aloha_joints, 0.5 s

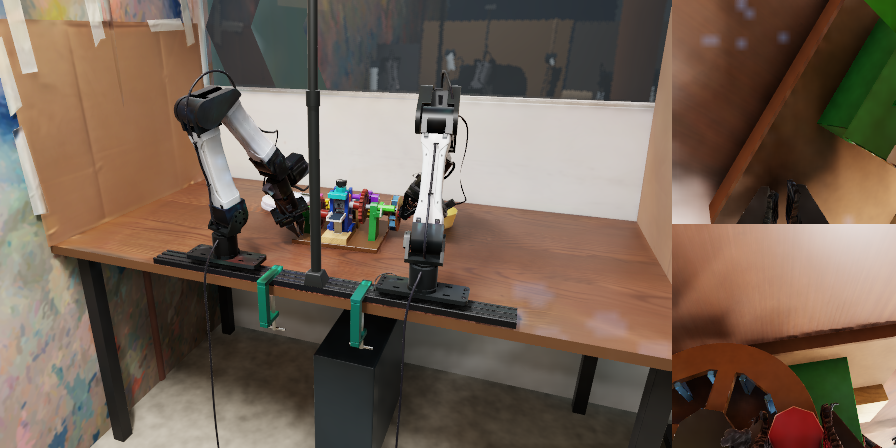R joints 5 115 82 -62 -31 92, 342 -132 88, -13 50 -86, -99 -5 12, 18. L joints -22 76 26 -17 1 -60, 236 154 31, 36 -16 -92, 55 -76 35, 9. Camera -982 -405 575, 88 32 -36, 34 -94 0
[-0.384, 1.320, 0.447, -0.290, 0.023, -1.040, 0.09, 0.088, 2.003, 1.432, -1.081, -0.542, 1.610, 0.19]

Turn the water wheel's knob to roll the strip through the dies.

[-0.379, 1.338, 0.433, -0.295, 0.021, -1.034, 0.09, 0.080, 1.949, 1.194, -0.741, -0.473, 1.636, 0.00]
